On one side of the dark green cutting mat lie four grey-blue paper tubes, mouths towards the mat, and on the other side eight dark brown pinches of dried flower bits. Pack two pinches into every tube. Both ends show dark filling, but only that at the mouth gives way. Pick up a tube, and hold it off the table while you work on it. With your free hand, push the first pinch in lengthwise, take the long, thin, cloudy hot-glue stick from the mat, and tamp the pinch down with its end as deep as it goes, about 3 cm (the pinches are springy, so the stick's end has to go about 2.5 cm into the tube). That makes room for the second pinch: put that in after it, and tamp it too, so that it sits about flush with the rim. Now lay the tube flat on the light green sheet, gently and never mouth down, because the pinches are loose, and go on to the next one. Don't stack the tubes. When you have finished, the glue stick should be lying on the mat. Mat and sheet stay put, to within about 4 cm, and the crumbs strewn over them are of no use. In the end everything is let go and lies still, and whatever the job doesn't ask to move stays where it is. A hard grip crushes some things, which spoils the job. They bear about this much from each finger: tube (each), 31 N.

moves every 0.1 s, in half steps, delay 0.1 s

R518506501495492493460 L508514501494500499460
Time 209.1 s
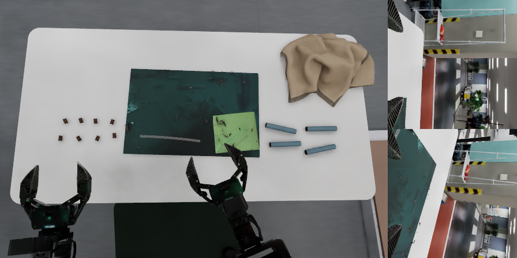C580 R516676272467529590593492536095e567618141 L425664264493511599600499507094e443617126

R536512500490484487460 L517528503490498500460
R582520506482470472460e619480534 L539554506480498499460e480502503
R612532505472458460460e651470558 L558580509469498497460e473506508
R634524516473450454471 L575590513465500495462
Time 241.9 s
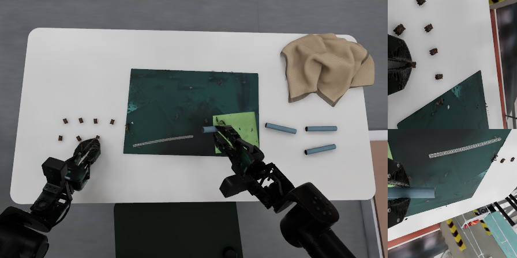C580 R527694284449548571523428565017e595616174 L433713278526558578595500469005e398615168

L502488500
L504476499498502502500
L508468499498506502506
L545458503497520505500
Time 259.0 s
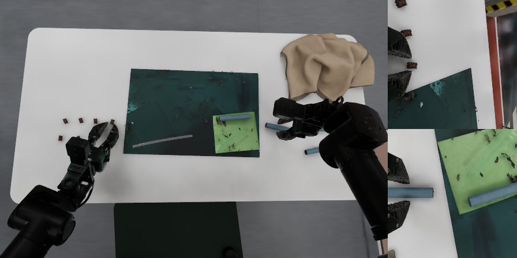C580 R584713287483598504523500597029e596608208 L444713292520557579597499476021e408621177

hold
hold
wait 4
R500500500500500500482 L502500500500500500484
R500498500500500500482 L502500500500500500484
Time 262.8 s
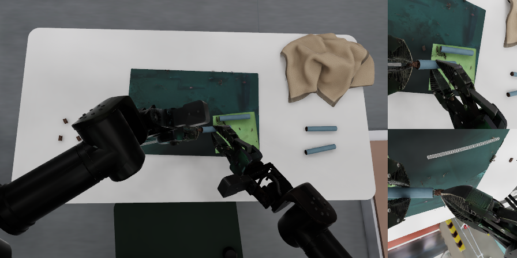C580 R525694284449548571523428566018e594617173 L513687281551586508515500401005e424603222

L516510500
L510506498
L504502497
hold
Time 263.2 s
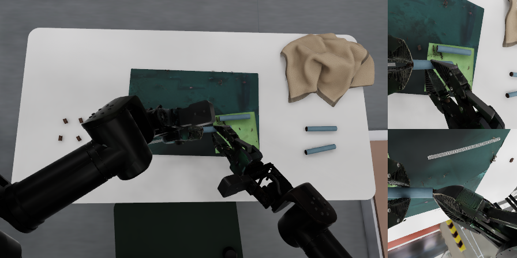C580 R525694284449548571523428566018e594617173 L516689281551586508515500401005e427603222

hold
L502502498500500500517
L502502498500500500517
L502500498498502500513
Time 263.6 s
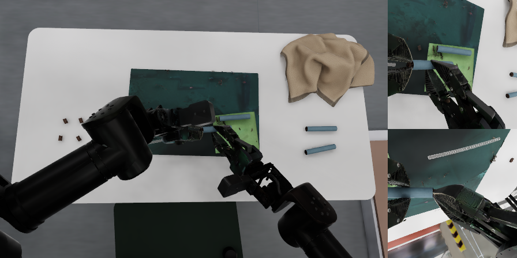C580 R525694284449548571523428566018e594617173 L516689281551586508515500401016e427603222

L500500498500502500506
L494496501
L490494500
L473492498
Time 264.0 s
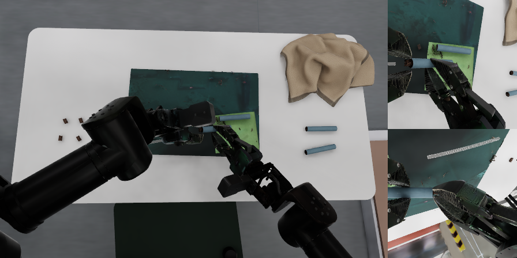C580 R525694284449548571523428566018e594617173 L516689281551586508514500401021e426603222

L459488496
L445500496500498498500
L438512493499498494500
L434542492500498486500
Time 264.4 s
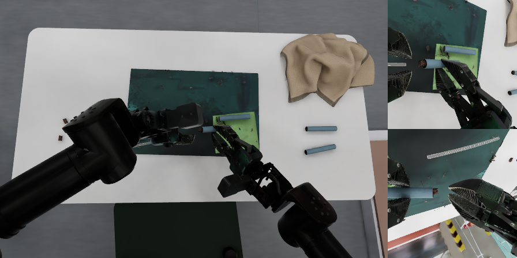C580 R525694284449548571523428566018e594617173 L506688280553585508514501401021e418604218

L438562493501500480500
L434580490499498480500
L440580493501496478500
L452562493500496486500
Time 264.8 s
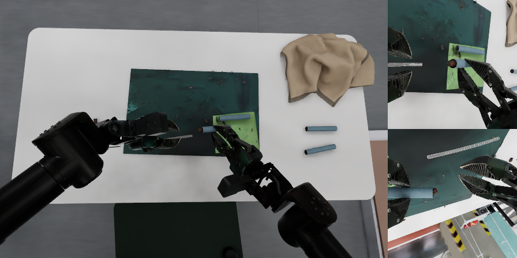C580 R525694284449548571523428566018e594617173 L498698279566575509513501401021e412607212

L465544493499498492500
L492514501
L492508501
hold
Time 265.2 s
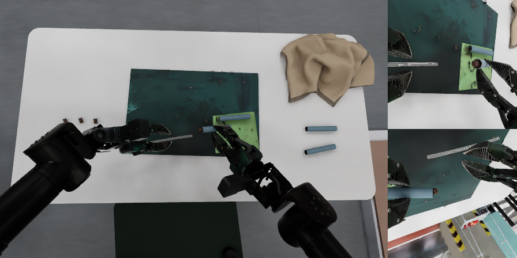C580 R525694284449548571523428566018e594617173 L493706278570571510514500401021e414610209

hold
L502508502
L504516501
L506526499498498500500
L506532499
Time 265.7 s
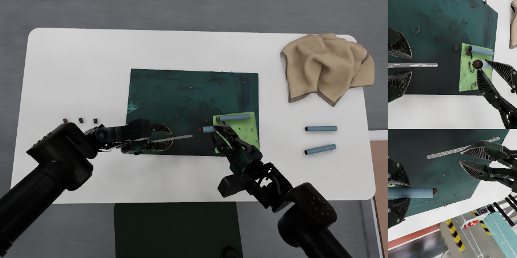C580 R525694284449548571523428566018e594617173 L494708278570571510515500401021e417611210

L506526499
L502518500
L500510498
L498504498
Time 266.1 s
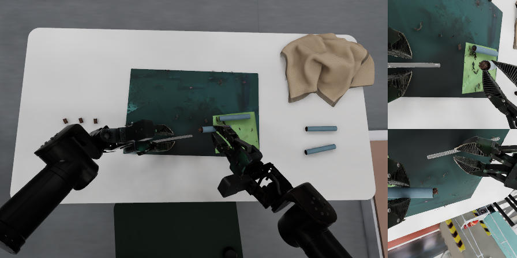C580 R525694284449548571523428566018e594617173 L495712279570571511515500401021e421612210

hold
hold
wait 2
L498502498500500502478
L500500500500500502478
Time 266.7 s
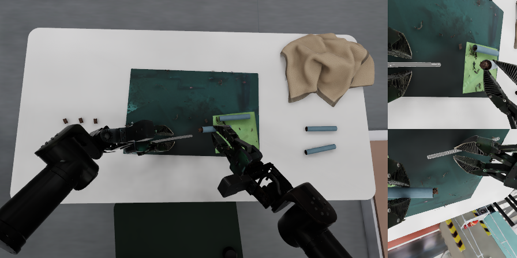C580 R525694284449548571523428566018e594617173 L495712278570571510515500401014e421612210

L498500500500500500486
L496500501500500500494
L498500500500498500494
L498500500500498500494
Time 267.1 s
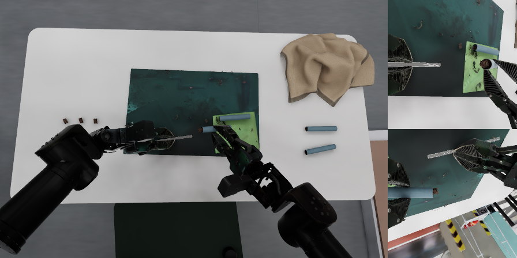C580 R525694284449548571523428566018e594617173 L495712278570571510515500401006e421612210

L500494500
L500490500
L500470502500500500494
L500452502500500502494
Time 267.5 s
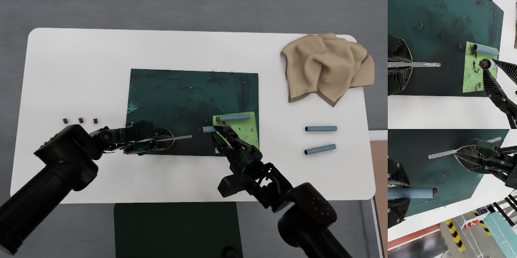C580 R525694284449548571523428566018e594617173 L494711278569572510515499401006e418611210

L503426506500500514494
L507408505500502524494
L519392505499506531494
L519394503498504537494
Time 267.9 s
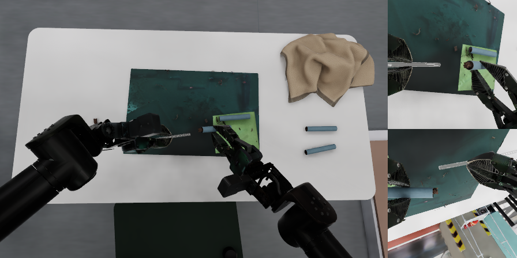C580 R525694284449548571523428566018e594617173 L493696278554583508516498401006e411604214

L527406506499504533494
L533420505498506529494
L523454503499504518494
L521474507501504508494
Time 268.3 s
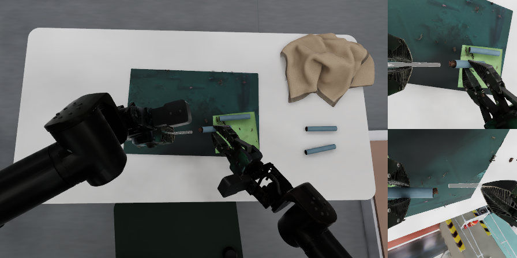C580 R525694284449548571523428566018e594617173 L496682278537593505515499401006e415597223

L506496501
L506498501e504506497
Le499508494
L506498497
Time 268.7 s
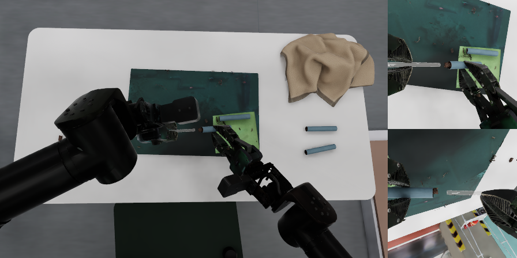C580 R525694284449548571523428566018e594617173 L497680279534594505514500401006e418596225

L504498499
L504498499
L504498499
hold
hold
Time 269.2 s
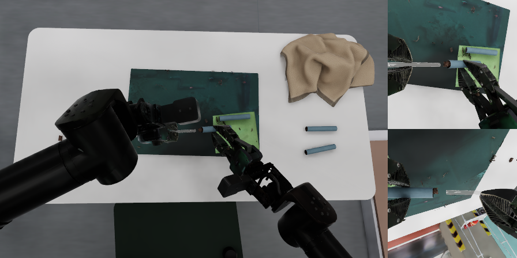C580 R525694284449548571523428566018e594617173 L498680279535594505514500401006e418596225

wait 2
L506504501
L512510502
L521514503
L525518504
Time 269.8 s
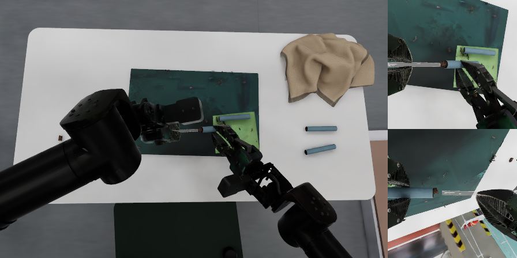C580 R525694284449548571523428566018e594617173 L500681280535594505514500401006e421597225

L529518502
L527516502
L527516502
L527516502
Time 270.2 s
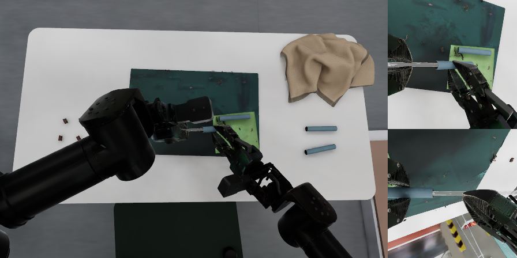C580 R525694284449548571523428566018e594617173 L506684281535594505514500401006e426598226

L518512499
L512510498
L504506499
R496496499 L502504498
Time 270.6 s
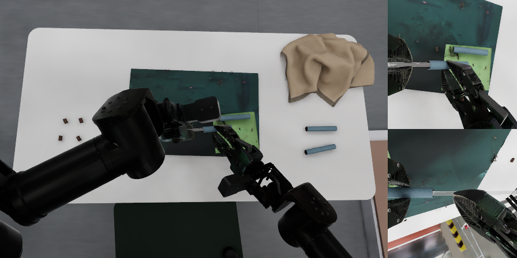C580 R526694284449549571523428566018e594617173 L509685281535594505514500401006e430599227

R496496499 L502504498
R496496501
R496496501
R496496501
R496496501
R496496501
R496498501 L489496496
R496498501 L477490493
L467488493
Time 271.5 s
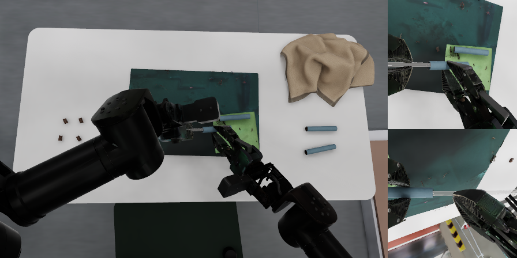C580 R525694284448548571523428566018e594617173 L508685281535594505514500401006e428599226

R508506501 L463486494
R508508499 L463484498
R508506499 L465484497
R506506499 L473494496501498496494
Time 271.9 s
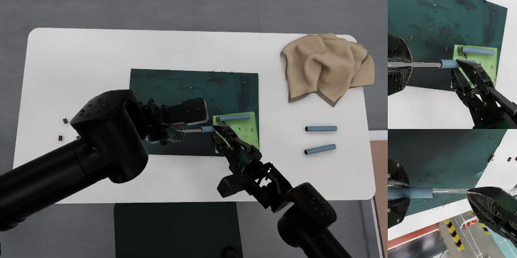C580 R525693284448548571523428565018e594617173 L501682279535594505514500401006e421598225

R504504499 L481506497501498494494
L485542494501500480494
L483570497503500465494
L464602491500496462494
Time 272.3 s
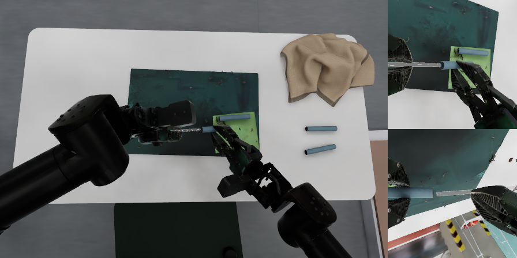C580 R525694284449548571523428566018e594617173 L500685280546588507513502401006e416601220

L472608490502496457494
L476598488501496467494
L476586490499496480494
L495554495498500490494
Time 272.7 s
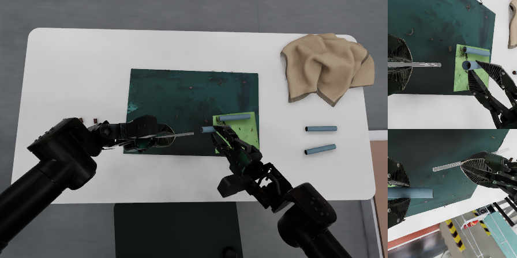C580 R525694284449548571523428566018e594617173 L496705279570571510513501401006e415610210

L491544497
L498526500
L500520498
L497512496
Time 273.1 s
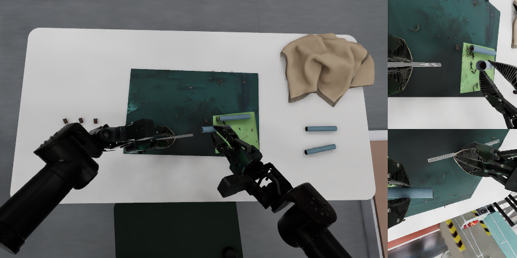C580 R525694284449548571523428566018e594617173 L495711279570571510514500401006e421612210

L497506496
L497504496
L497504496
L497504496
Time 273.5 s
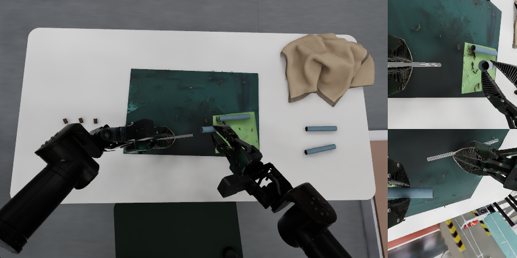C580 R525694284449548571523428566018e594617173 L495711279570571510514500401006e422612210

L497504496
L497502496
L500502498
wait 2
L498500500500500500516
L500500500500500500516
L500498500500500500513
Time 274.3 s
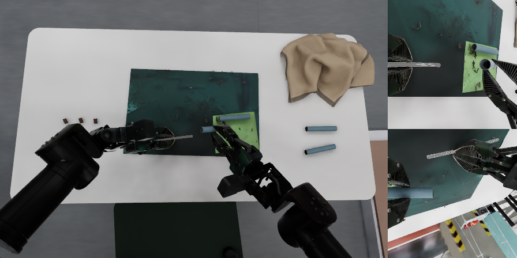C580 R525694284449548571523428566018e594617173 L495712278570571510514500401016e422612210

L500498502500500500506
L500490502
L500484502
L486468502502486500500
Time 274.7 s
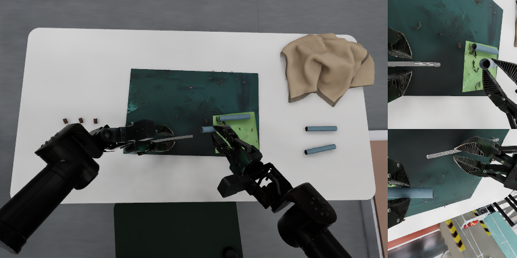C580 R525694284449548571523428566018e594617173 L495711278570571509514499401021e419612209

L470460503504474497500
L442466491505452495500
L421476488505432495500
L407486474505426495500
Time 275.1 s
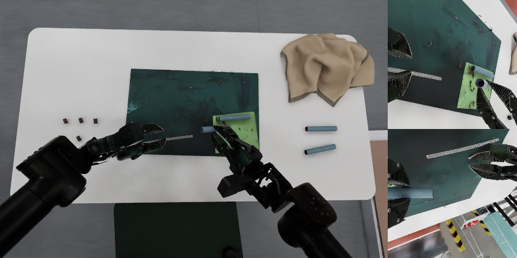C580 R525694284449548571523428566018e594617173 L485705280564570532542503409021e406612198

L408486478507424495500
L401488477505420493500
L399490477505416493500
L399496477505418495500e523526401
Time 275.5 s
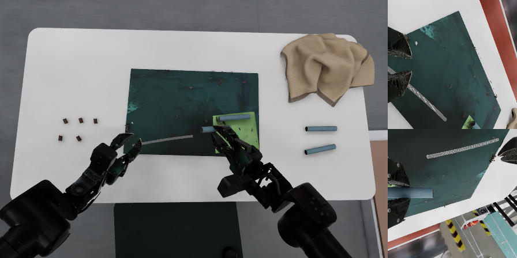C580 R525694284449548571523428566018e594617173 L460701278530564571590506456021e398614174

L403502476505420493500e545532412
L404512478507418493500
L402522479505418493500
L404530478505420493500
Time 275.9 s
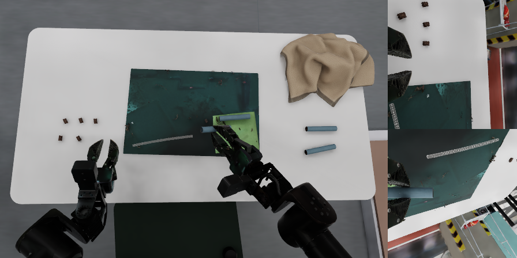C580 R525694284449548571523428566018e594617173 L442702276491560580600505508021e406619161

L399526485507420495500
L427520487503442495500
L454512493502462498500
L476504500502482500500
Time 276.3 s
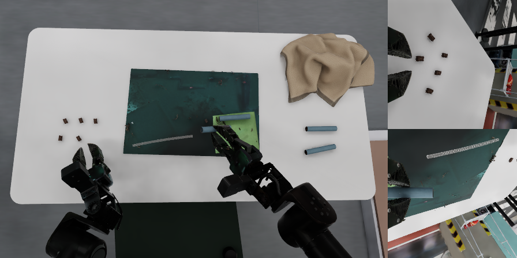C580 R525694284449548571523428566018e594617173 L423706272454558568583501556021e421626159

L494500503
L496498503
L498498502
L498498502
L498498502
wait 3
L494506511
L487512522
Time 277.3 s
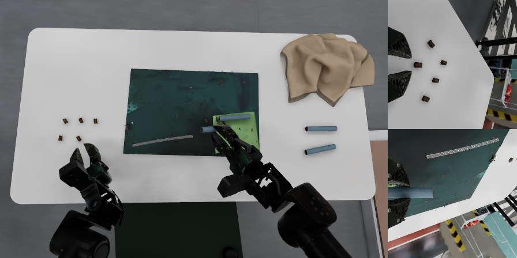C580 R525694284449548571523428566018e594617173 L423707273453557567582500557021e424627160

L480520529
L480526529
L487524518
L493520509
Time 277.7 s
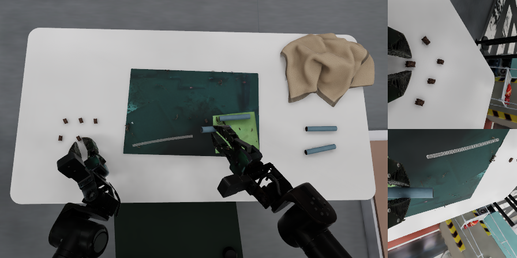C580 R525694284449548571523428566018e594617173 L419711278453557567582500557021e425627165

L498512502e492498513
Le489498508
hold
hold
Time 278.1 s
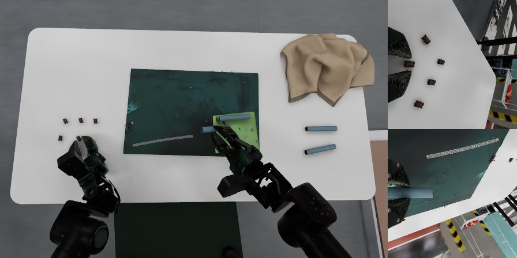C580 R525694284449548571523428566018e594617173 L419712279453557567582500557021e425627168

hold
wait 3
L500500498500500500484
L499500496500500500484
L499500496500500500489
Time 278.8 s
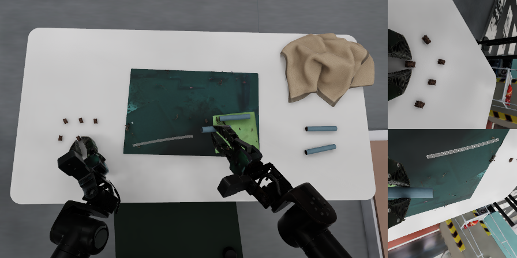C580 R525694284449548571523428566018e594617173 L419713279453557567582500557012e425627168

hold
L502494500
L502488500
L510476502498506500500
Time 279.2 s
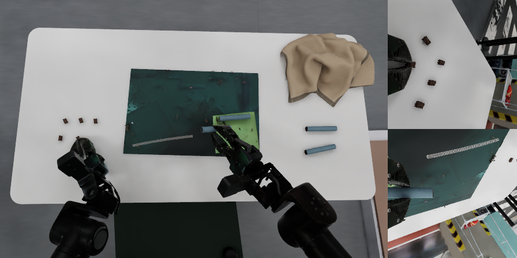C580 R525694284449548571523428566018e594617173 L419711279453557567582500557005e422626167

L518466501498512500506e460488490
L551458504494534503500e439480487
L582462506489554506500
L608462506485568506500
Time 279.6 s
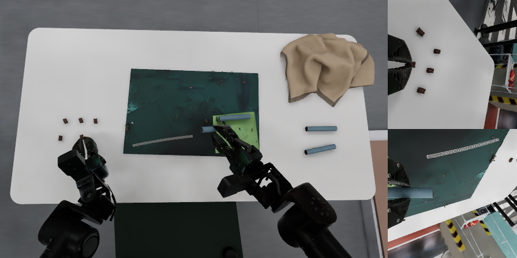C580 R525694284449548571523428566018e594617173 L426706279464560572591504542005e415624166

L623460507483578507500
L625456511485580506500
L621456512485580506500
L625456511485582508500
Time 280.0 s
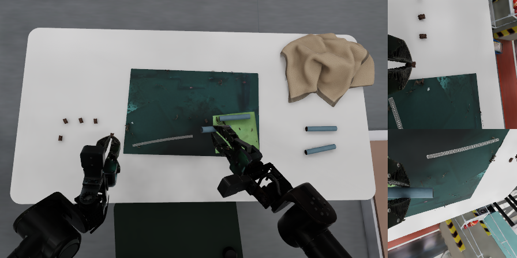C580 R525694284449548571523428566018e594617173 L451700278503570572598510486005e401617173

L626452515485582508500e489472597
L624450517487582508500e509472610
L622450520487580508500
L622454518487578508500
